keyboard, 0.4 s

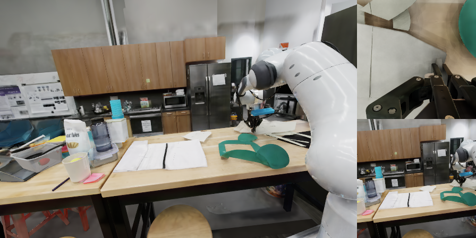R 529 373 905, 5 100 -1, -100 5 -7, 9. Camera 411, -2 25 97, 100 9 0

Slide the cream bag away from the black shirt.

> a4 f3 w1 x9
